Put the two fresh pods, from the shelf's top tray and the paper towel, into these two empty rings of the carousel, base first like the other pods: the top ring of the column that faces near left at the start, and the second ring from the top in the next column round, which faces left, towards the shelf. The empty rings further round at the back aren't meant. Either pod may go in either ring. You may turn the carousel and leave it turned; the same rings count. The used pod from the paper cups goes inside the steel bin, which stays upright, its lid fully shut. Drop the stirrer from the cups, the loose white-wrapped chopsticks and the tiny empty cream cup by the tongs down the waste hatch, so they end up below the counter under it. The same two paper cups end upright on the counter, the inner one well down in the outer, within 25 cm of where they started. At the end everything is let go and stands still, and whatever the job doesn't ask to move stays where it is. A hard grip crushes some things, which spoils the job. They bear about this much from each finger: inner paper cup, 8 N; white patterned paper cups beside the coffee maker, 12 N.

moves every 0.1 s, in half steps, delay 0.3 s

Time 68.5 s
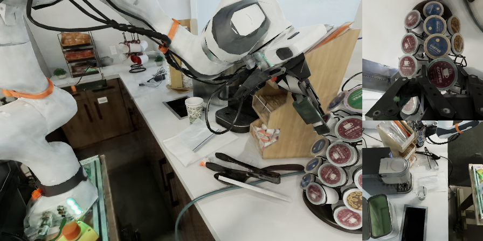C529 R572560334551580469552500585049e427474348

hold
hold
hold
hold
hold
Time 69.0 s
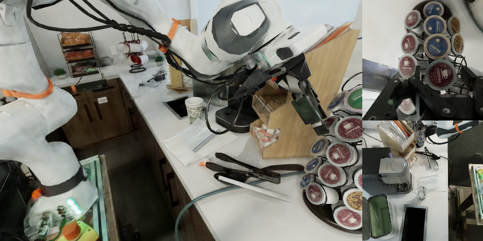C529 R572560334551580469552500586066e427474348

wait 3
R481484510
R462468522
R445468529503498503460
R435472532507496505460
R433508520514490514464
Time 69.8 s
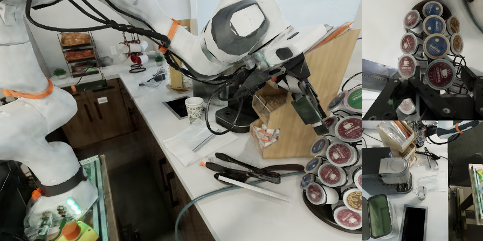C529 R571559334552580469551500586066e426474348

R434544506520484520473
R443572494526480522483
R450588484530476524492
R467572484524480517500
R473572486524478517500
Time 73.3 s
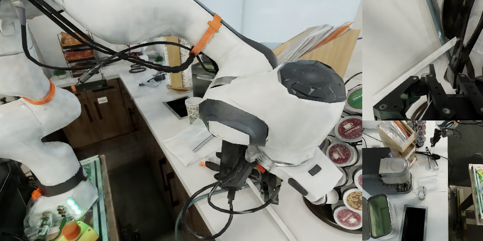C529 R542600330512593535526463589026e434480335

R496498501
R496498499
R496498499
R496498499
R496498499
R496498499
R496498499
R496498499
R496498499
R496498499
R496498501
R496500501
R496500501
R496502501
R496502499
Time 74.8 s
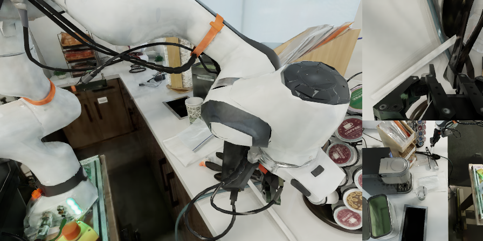C529 R543600331512593535526462589026e435480335

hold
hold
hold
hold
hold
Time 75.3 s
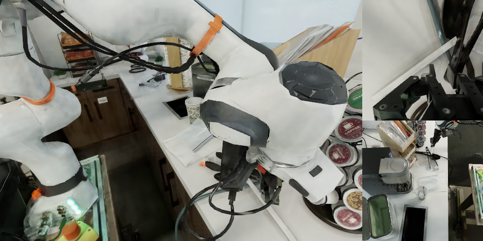C529 R542600331512593535526463589026e434480335

R503506497496516505510
R503510492492530510510
R504516489487544512507
R505518487482548515500
R503520486479550516500
R504520484479550516500
R504520482479552516500
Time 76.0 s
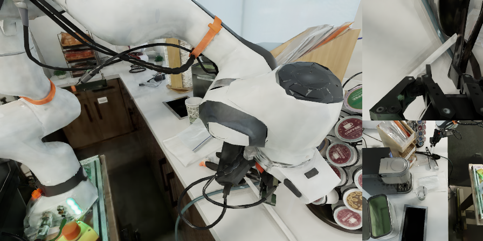C529 R542601330513594532540465585036e435480336

R503520480479552516500
R503522480479552516500
R505522481479552516500
R507524481479552516500
R509526482479552516500
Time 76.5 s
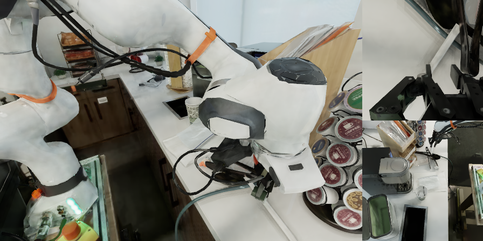C529 R542604328511598519568479570036e436480339

R513532481481550517500
R515536482481548517500
R517540483484536514500
R518540485488522510500
R517540487493514508500
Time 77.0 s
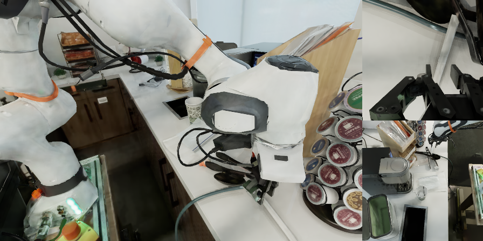C529 R541606326505600507588492546036e437480342

R517536487494508506500
R517534487494506506500
R519534490492506505500
R518532492492504504500
R520526492492502504500
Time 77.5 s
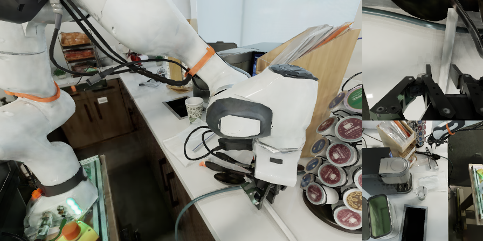C529 R541611325502600503594497534036e440482343

R518522492495502502500
R518520492495500502500
R518520492495500502500
R520518492495500502500
R517516493
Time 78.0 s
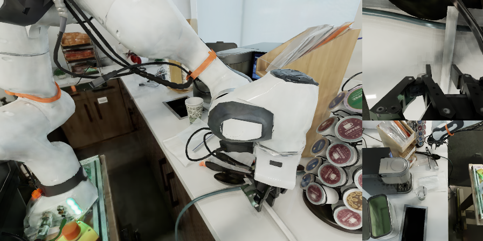C529 R541612324501600503595499531036e442484343

R514512497
R507506498
hold
R497496501
R496494501
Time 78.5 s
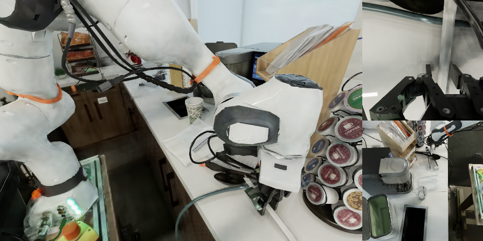C529 R543615323500600500595500531036e444486343

R493494502
R493494502
R493496502
R493496502
R493496502
R493494502
R495494502
R496496501
R496498501
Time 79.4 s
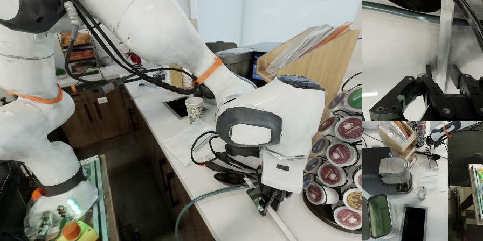C529 R544615323500600500595500531036e445486343

R496500501
R496502501
R496502501
hold
hold
hold
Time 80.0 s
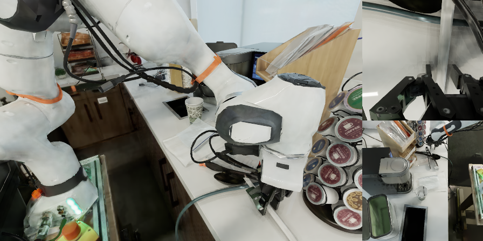C529 R543615323499600500595501531036e445486343

hold
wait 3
R503502499500500500464
R503502499501500498464
R502502501501500498468
R502502501501500498478
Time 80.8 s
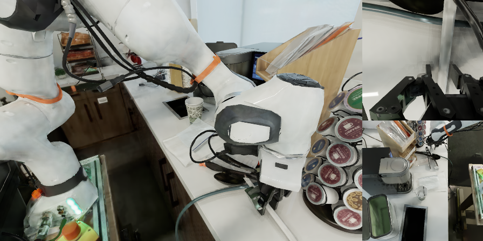C529 R543615323499600500595501531034e444486343

R502502501501500498486
R502502501501500498486
R502502501501500498486
hold
hold
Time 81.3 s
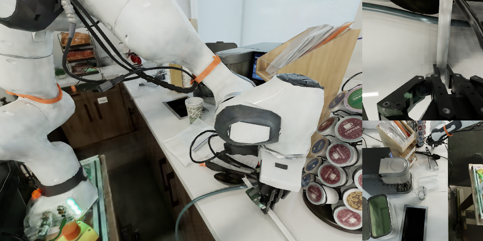C529 R543615323499600500595501531014e444486343

hold
hold
hold
hold
hold
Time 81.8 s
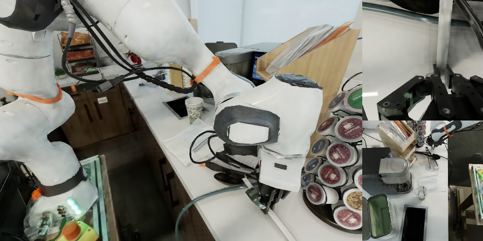C529 R543615323500600500595500531014e444485343

hold
R493490489
R485482476
R477442475
R473404480
R464382506
R452374532
R442402560501496504490
R435432581501496504490
R435458591500498506490
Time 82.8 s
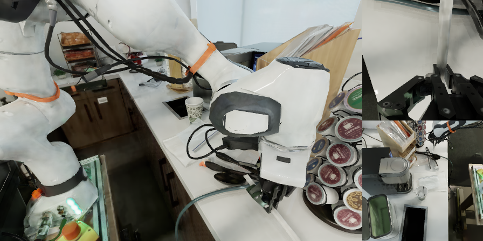C529 R541604319502600500595498530014e439481343

R434474595500500506490
R434480593500500506490
R436480590
R451482565
R452480563
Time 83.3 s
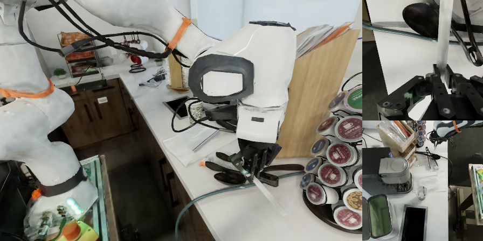C529 R533593333502600500594498533014e426474348

R452478568
R449478577497500501490
R458480563
R457478567
R456478569
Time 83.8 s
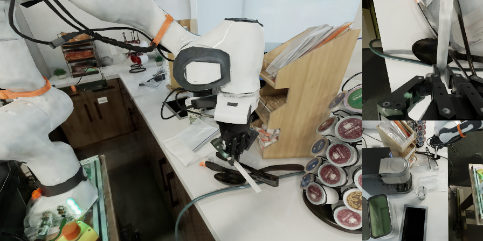C529 R525592346500600501594499534014e419470351

R453478579
R462480565
R460478569
R458478570499502502490
R453478579
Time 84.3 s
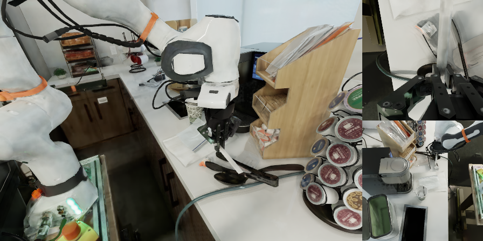C529 R517589360500600501593500535014e411468354

R461480567
R458478570499502502490
R455476573
R449476582
R457478567501502504490
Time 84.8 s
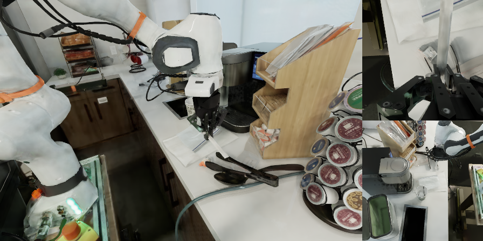C529 R511587372501600500593499536014e405467356

R454478568
R453476572501502504490
R449476582
R457478567
R454476568499502504490
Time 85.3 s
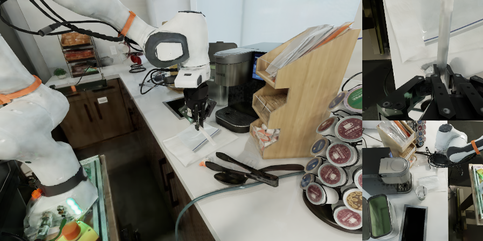C529 R505585385501600500593499537014e400467358

R453476570
R447476581499502504490
R457478567
R453478570
R453476572499502504490
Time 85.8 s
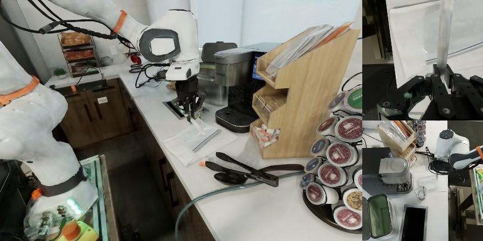C529 R498583398502600500592498538014e395466359

R449476582
R457478565
R458476570499502504490
R456474574
R452472585500502506490
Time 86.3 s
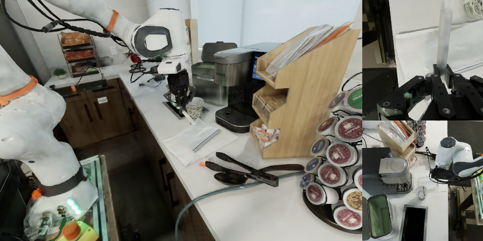C529 R490581411502600500592498539014e392466360

R462472571500502506490
R464470576
R464472581500502506490
R460472592
R468476578500500506490
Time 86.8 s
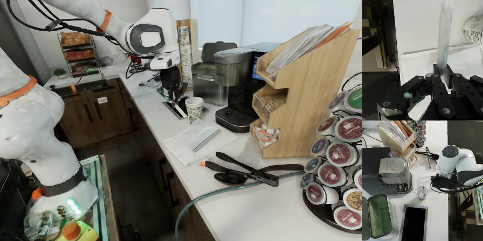C529 R483580423502600500592498540014e390467361

R474480584500500506490
R478484590499502508490
R480486601499502508490
R486490610497500508490
R493492614497500508490
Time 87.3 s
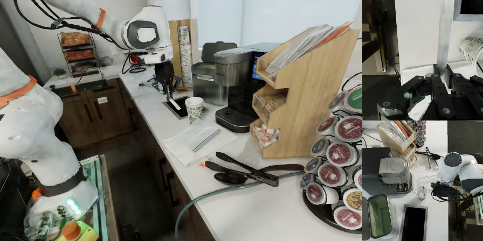C529 R477577435503600501591497541014e390467362

R501494609495500507490
R513498611495500507490
R522502610494500506490
R528504612494500506490
R533508614496500505490
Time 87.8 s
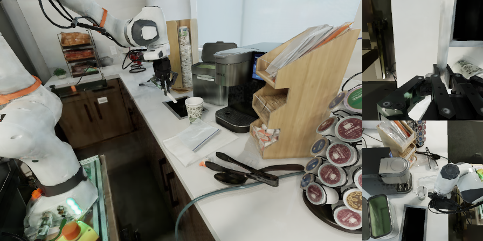C529 R473576452502600502591497542014e398467366

R538510614496502505490
R542512613496502505490
R536508588494502504490
R539512586494502504490
R541514587494502504490
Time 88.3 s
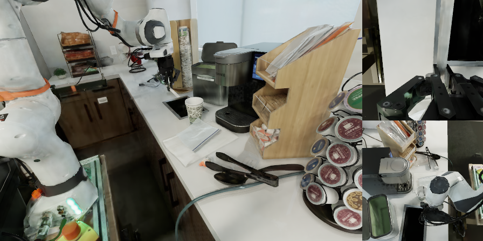C529 R476577470502600502590497543014e413471373

R544516595495502502490
R544534595495502502490
R547552589493504502490
R542556573493504502490
R537572556493504502490
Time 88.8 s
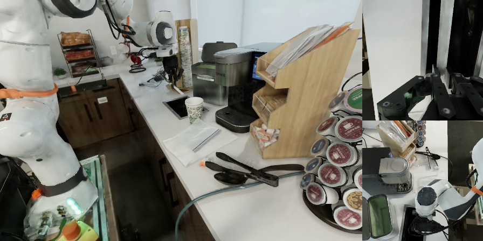C529 R481580485500600503589498545014e426479381

R534582542494504500490
R533586533494504500490
R530592528495504496490
R528596527497504497490
R525596524498506495490
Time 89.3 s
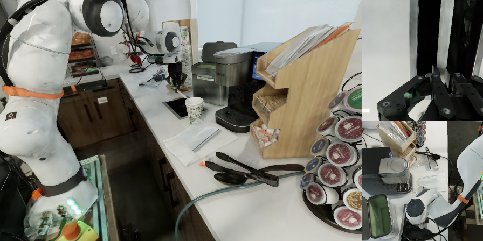C529 R484592494498600502589501545014e435488389

R524576521498506495490
R525566520498504495490
R525556520498504495490
R525550520498504493490
R524544517498504493490
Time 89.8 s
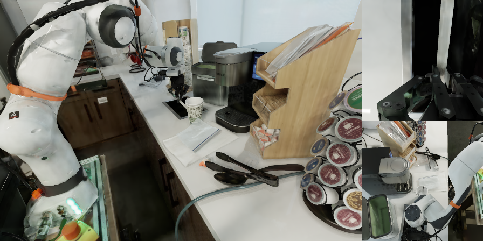C529 R485608496497600500589502545014e440496394

R522540516498504493490
R522534516498504495490
R522530516498504495490
R522526514498504493490
R522526514498504493490
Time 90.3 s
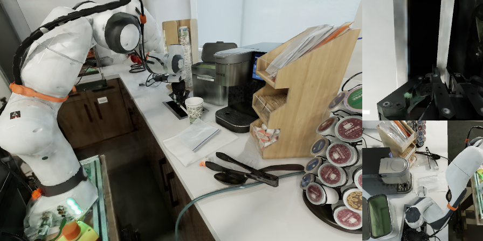C529 R485616497497600501589502545014e442500397

R521528514498504493490
R521522514498504495490
R521518514498504495490
R521512512498504493490
R521508512498504493490
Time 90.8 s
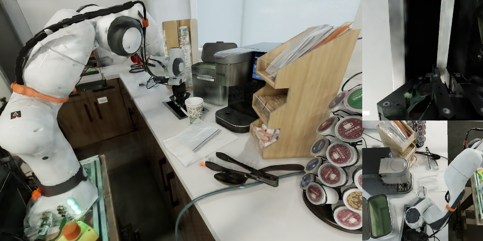C529 R486619497497600501589502545014e443502398

R519508511498502493490
R519508511498502493490
R516508510498502495490
R510506508
R505504504
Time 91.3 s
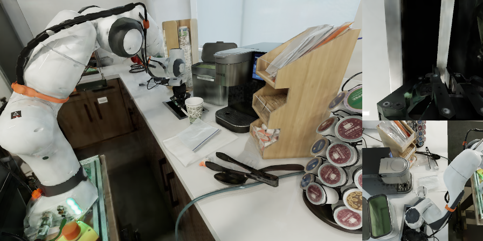C529 R486620497498600501590502544014e443502398

hold
R501498496
R499496496
R498496493
R496498494
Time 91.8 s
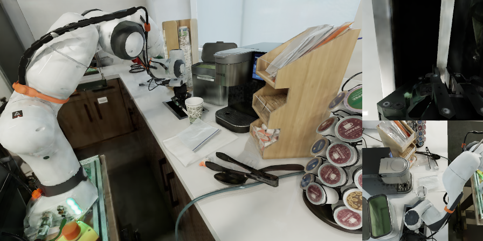C529 R488622499500600501590500544014e444504400

R496498494
R498498495
R497496497
R499496497
R499496497
R498496499
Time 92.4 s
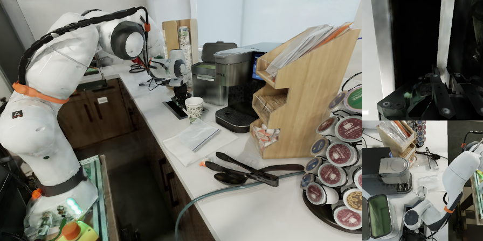C529 R488622499500600500590500543014e444504400

R498496499
R498496499
R498496499
hold
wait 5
R499502497500500500532
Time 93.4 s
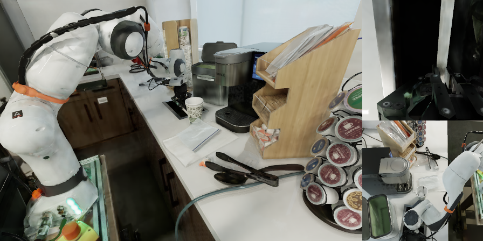C529 R488621499500600500590500543014e444504400

R499502497500500500532
R499502497500500500532
R499502497500500500523
R499502497500500500513
R499502497500500500505
hold
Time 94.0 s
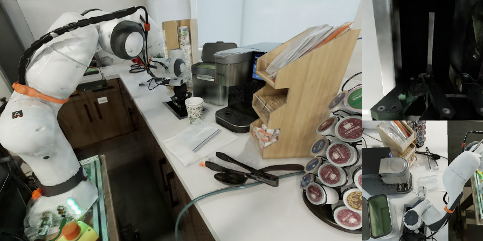C529 R488621499500600500590500544037e444504400

hold
hold
hold
hold
hold
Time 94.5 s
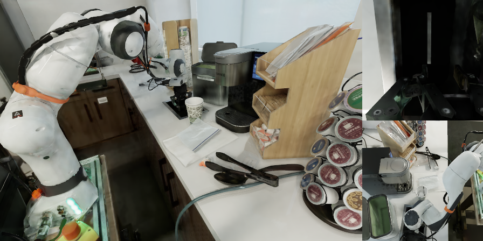C529 R488621499500600499590500544047e443503400

hold
R494452498
R488408493
R477378475500504500500
R465366455499506502500
R455394431499510504500
R452428410499512504500
R451456401499514504500
R452474398499516504500
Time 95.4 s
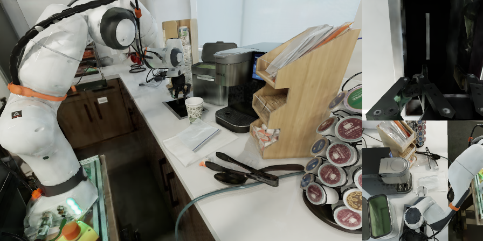C529 R487606497502600500591498542047e439495395

R452478404503518503500
R452476408504518501500
R462480433504514499500
R464478434504514499500
R462476433506516500500
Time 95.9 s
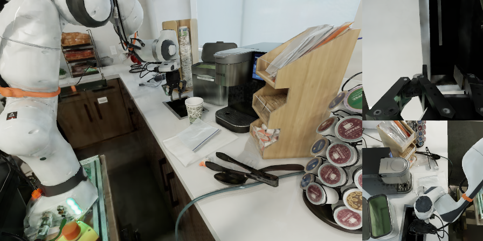C529 R480598480500600498594501535047e429482385

R461476426506518500500
R471478445507514498500
R475478440505512498500
R479478435507512498500
R481480429507514498500
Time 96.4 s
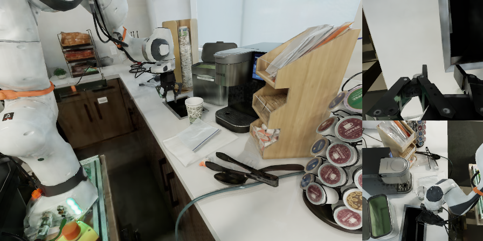C529 R474595465499600497596502526047e419474376

R491480420507514498500
R499480415506514496500
R504482418506514496500
R514486420508514496500
R520488420507514498500
